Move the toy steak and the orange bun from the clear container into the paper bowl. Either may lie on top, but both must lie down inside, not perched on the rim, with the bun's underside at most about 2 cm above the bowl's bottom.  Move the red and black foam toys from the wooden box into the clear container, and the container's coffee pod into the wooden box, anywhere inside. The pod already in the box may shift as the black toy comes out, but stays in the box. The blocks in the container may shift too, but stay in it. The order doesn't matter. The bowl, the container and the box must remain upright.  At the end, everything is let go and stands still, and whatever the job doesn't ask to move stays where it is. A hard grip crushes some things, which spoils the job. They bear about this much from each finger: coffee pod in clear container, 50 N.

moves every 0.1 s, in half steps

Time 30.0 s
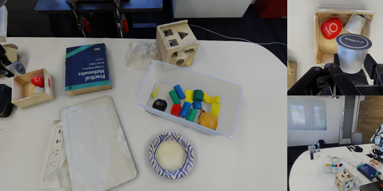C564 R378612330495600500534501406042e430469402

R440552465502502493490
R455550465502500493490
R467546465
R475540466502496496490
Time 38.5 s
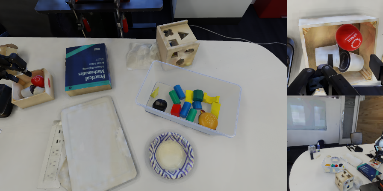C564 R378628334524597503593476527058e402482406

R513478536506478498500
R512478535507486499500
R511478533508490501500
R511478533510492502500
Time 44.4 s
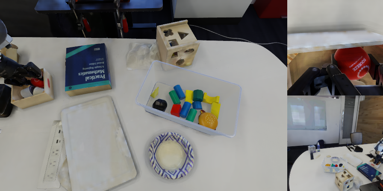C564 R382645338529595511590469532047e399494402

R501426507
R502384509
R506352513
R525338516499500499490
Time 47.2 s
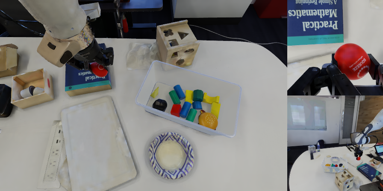C564 R460611329501599516599497514047e448464403

R580492496501508513490
R580494496503508513490
R578498495505508514490
R578502492505508514490
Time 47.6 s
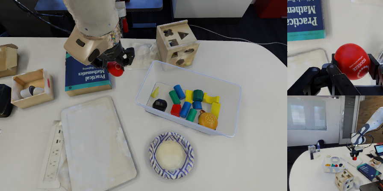C564 R474610329496599516599503511047e456465403

R580504491505508514490
R580506491503508513490
R580506491503508513490
R579506489503508513490
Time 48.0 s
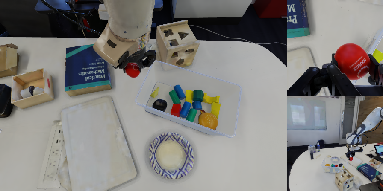C564 R488610328491598517599508507047e463469402

R580506488503508516490
R582506487503508516490
R583506485503508516490
R583508485502508514490
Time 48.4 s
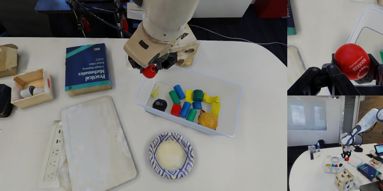C564 R502610327485597518599515504047e471474401

R582508484502508514490
R576512486503506513490
R566512487503506513490
R555514486502506511490
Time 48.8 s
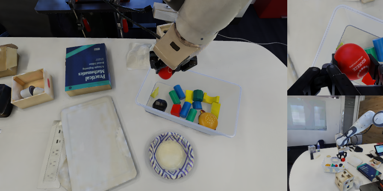C564 R515610326480596519598520501047e478480401

R532512488502504509490
R523514490502504506490
R519514491502504506490
R517512493502504506490
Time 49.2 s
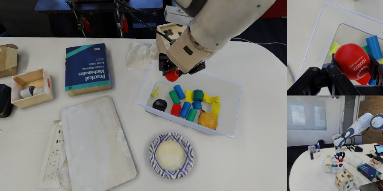C564 R519612325478596519597523499047e482485400

R517512495502502506490
R517510498502502506490
R513510499
R507512499
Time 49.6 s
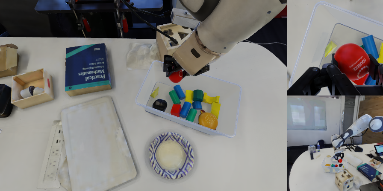C564 R523614324477595520597524499047e484489399

R503514500
R499514501
R496510501
R496506501
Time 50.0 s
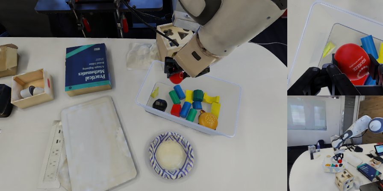C564 R523615324476595520597524499047e484490399

hold
hold
hold
hold
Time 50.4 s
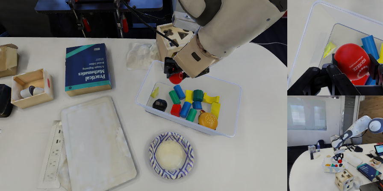C564 R523616324476595520597525498047e484491399

hold
hold
hold
R497510503
R497520505
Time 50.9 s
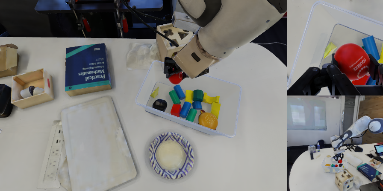C564 R522616325475595521597525499047e484492399

R491542511
R485562516
R482578519
R480588520496502498490
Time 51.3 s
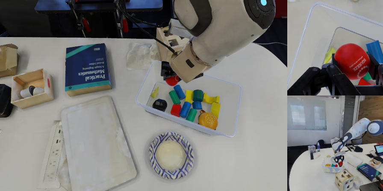C564 R520624327474594522596527499047e485495398

R482588522
R482586522
R485570516
R488558513
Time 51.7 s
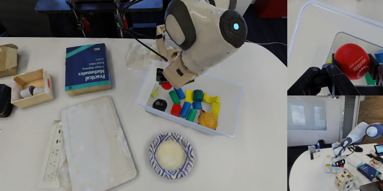C564 R517637330474594523596527498047e486500396

R491542511
R494530508
R495522507
R496518504
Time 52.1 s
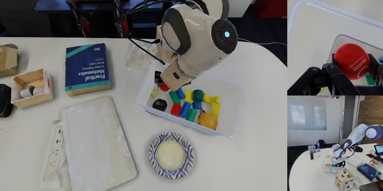C564 R516641331474594522596527498047e486503396

R496516504
R496514504
R498510504
R498508504
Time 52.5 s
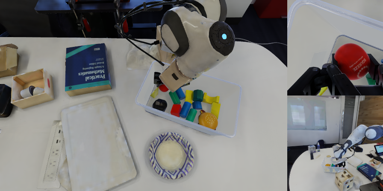C564 R516643332474594522596527498047e486504396

R500504503
R500504503
R500504503497500497514
R500504503497500497512
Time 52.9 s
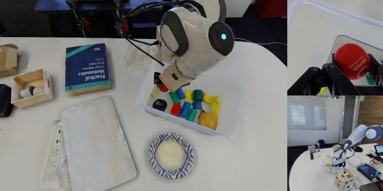C564 R516643331474594522596527498049e486504396

R500502503497500497512
R498500504497500497507
R498496504
R497492503
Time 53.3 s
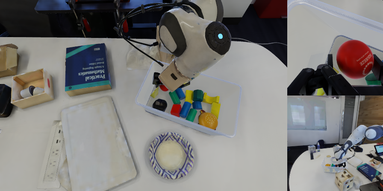C564 R516645332475595521597526498059e486504396

R499488501
R497488500
R499480499
R501474499
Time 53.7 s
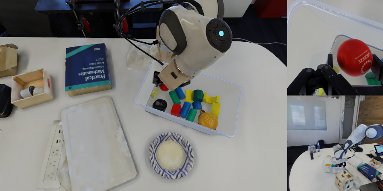C564 R516643331475595520597526498059e486502396

R506452495
R509434492
R518418487501498499500
R526408485500494497500
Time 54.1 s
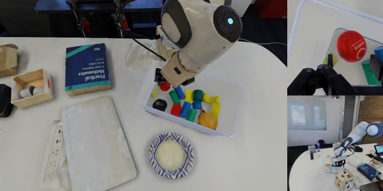C564 R518634328477596518597524497059e485497397

R543426476494486490500
R556448469488480484500
R565476461483472481500
R569496455477470477500
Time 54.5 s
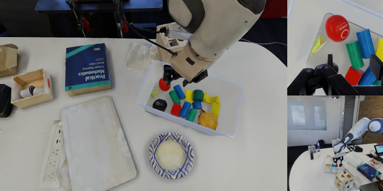C564 R526625321483598508599517503059e484491399

R571508450474468477500
R571510448474466477500
R573510446473466479521
R574510442471466480521
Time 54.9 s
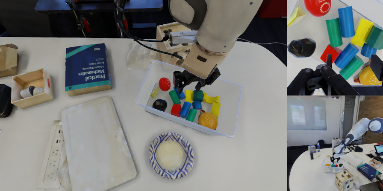C564 R536624313495599491599506515066e485491399

R572514442471468483519
R566518447474470486509
R558522454477474489500
R540522464485482492500
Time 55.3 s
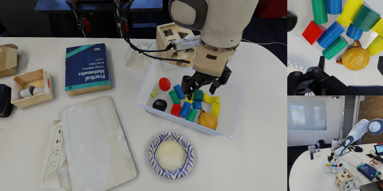C564 R545623308505598478596501527080e486493399

R535522467486484493500
R532520464488486495500
R532518464488486495500
R530520465489488496500
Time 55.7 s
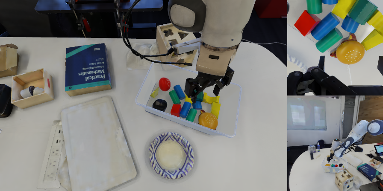C564 R548623305509596473595500532080e486494398

R530520465489488496500
R527520468490490498500
R525520467490490498500
R525520467489490499500
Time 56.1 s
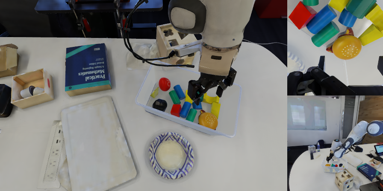C564 R550623303512595470594499534080e486496398

R523520469490490498500
R519522473493492501500
R514522474494494502500
R513520475496494501500
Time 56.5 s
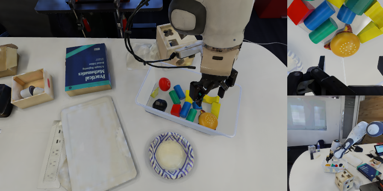C564 R552623303513594469593499536080e487497398

R511520477496496501500
R510520478496496501500
R510520478496496501500
R510516478
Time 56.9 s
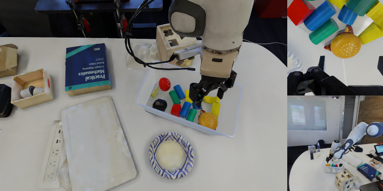C564 R551625302512594469593500537080e487499398

R511508479
R512496481
R511488485
R506488492
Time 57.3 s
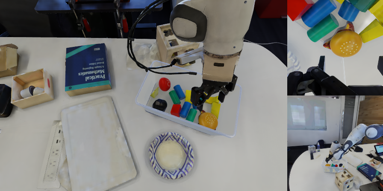C564 R553626300513593467592501538080e488502397

R500492497
R497496503
R495500507
R495500507
R495500507
R495500507
R495500507
R495500507
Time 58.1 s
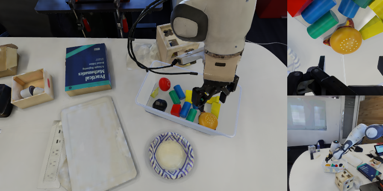C564 R553626299513593467593501538080e488502397

R497500505
R497498505
R498496504
R498496504
R500496503
R499494501
R501504499500498500500
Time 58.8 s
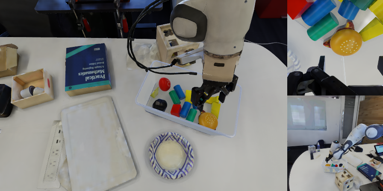C564 R553626299513593467593500538080e488502397

R503514495497496500500
R511538485496492498500
R516562475492490497500
R520578466490490495500
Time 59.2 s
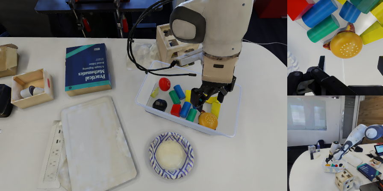C564 R553629300513594467591501541080e488504397

R525586459491490492500
R524582455491494492500
R524572455491496492500
R522560456493498493500
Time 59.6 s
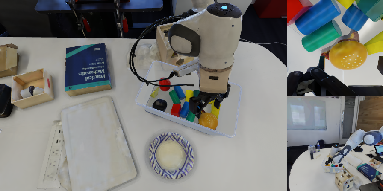C564 R554639298514593466590502544080e489515396

R522550459493500493500
R519540464496500493500
R516534470498500494500
R512528474
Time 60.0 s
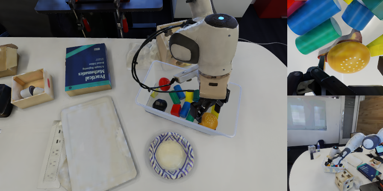C564 R556643295516592464589502545080e488522396

R509526476
R508524479
R507524481
R505520485
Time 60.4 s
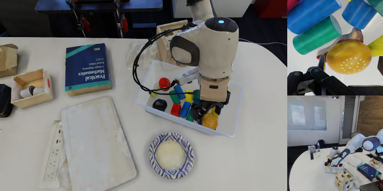C564 R557644294516592464589502545080e488525396

R502518485
R504516486
R502516487
R502514487
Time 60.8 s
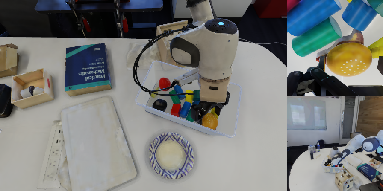C564 R557646294516592465589501545080e488527397

R502510485
R505500482496502496460
R508492482495502497460
R508490488496500498460
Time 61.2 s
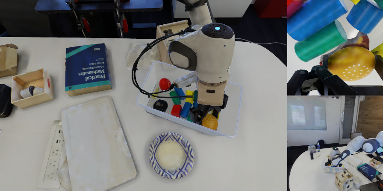C564 R556647293517592464590500544071e487530396

R507494496499500499460
R507494499499500499460
R506496500500500500460
R500496500
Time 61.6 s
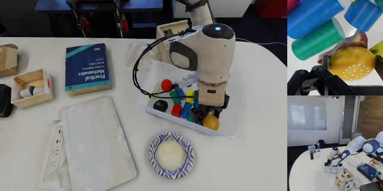C564 R557647292518592464590500544071e487531397

R500496500
R497484503
R495474507
R492450512
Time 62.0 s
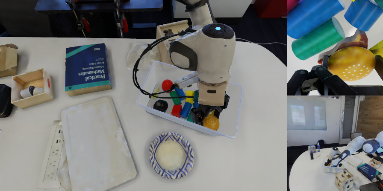C564 R557647292518592464590500544071e487530397

R489428521
R487394525
R483370529
R478350530
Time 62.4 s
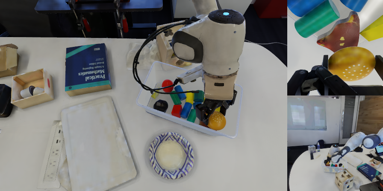C564 R559635291519591463589499545071e487519396

R474338531
R456354523503508503490
R441376515503514503490
R419414499504524502490
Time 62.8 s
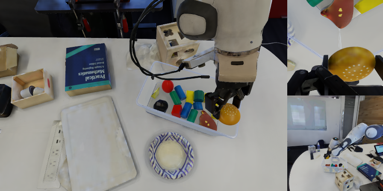C564 R558614289519590461590500543071e486502397

R406442487504530499490
R402466477503534497490
R403478471502536496490
R409484466502538493490
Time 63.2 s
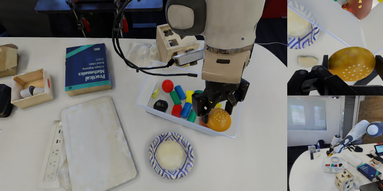C564 R546609283514590458595499530071e484497396

R413486462501538492490
R418490458498538491490
R419494451496538490490
R425502446495536488490
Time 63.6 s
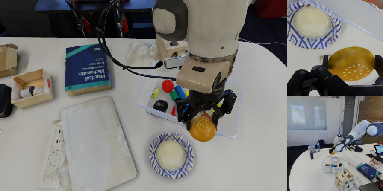C564 R535608276509589456599496513071e482498395

R430512442492536488490
R434532441491534487490
R438546440491532487490
R452558449491526490490
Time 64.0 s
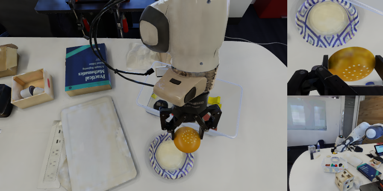C564 R525613270506588454600493498071e481503393

R463558455491520490490
R474552462491516492490
R485532468491512492490
R490524474492510494490
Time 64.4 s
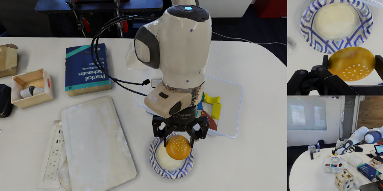C564 R521621266505588452599491493071e480512392

R493518477492508494490
R491518478495506494490
R488518481495506494490
R487516482495506494490
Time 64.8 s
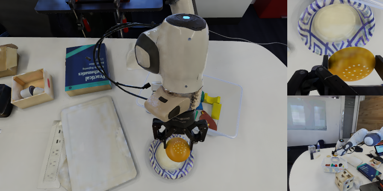C564 R521625265505587452599490492071e480516391

R488514484496506496490
R490512485496506496490
R491512487496506496490
R492510488496506496490
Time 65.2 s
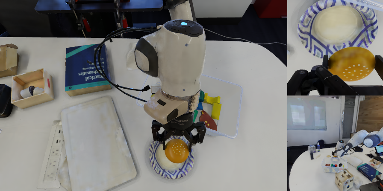C564 R521627265505587451599490492071e479519391

R491506490496506496490
R489502488496506496490
R489498488496506496490
R489496488496506496490
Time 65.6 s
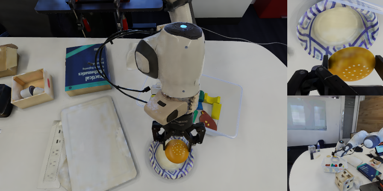C564 R521628265505587451599489492071e479520391

R488494489496506496490
R488496489496506496490
R489496491496504498490
R492498494
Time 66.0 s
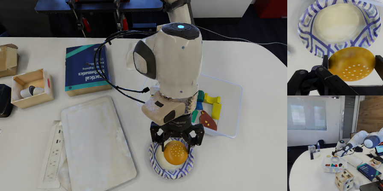C564 R520628264505586450599488490071e479521391

hold
hold
hold
hold
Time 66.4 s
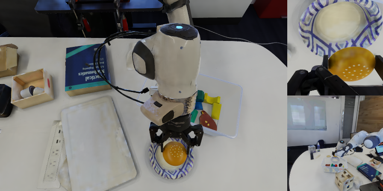C564 R520628263505586449599488490071e479521391

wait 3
R500510503
R500520503501502499490
R496544504
R494564502504502499490
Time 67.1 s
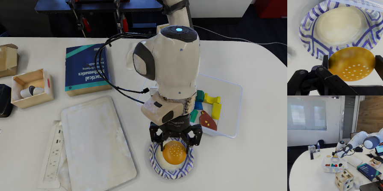C564 R520631264505586450599488489071e479523391

R496572498
R496576496
R495564491
R494550490
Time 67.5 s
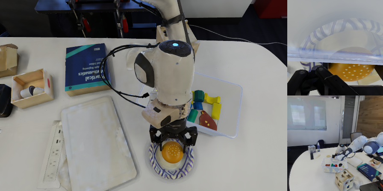C564 R520641266505587451599488489071e478534392

R494534487
R494524487
R492516488
R491512490
